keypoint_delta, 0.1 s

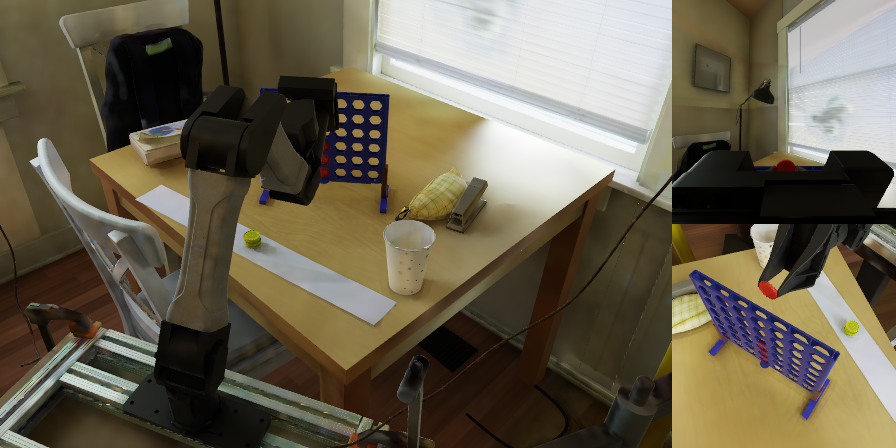R -27 470 1069, 12 -38 92, 99 0 -13, 27. Camera 726, 0 59 81, 100 0 0

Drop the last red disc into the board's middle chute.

R501487516514487492483487497
